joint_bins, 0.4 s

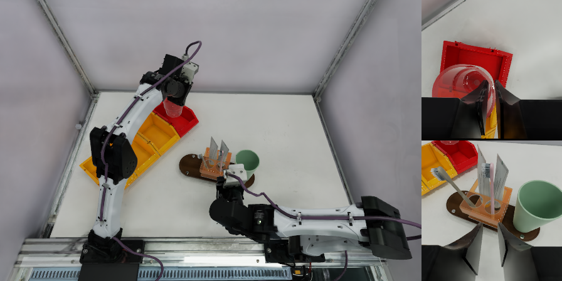R joints 80 69 36 -2 68 34, 198 -64 169, 97 13 -21, 13 -99 -1, 26. L joints -22 130 130 -49 0 8, 526 93 183, 61 -26 -75, -48 -87 -9, 9. Camera -115 3 862, 55 -3 -83, -1 -100 3

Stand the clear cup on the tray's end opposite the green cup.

128 128 128 127 129 128 73 113 115 107 136 135 134 0
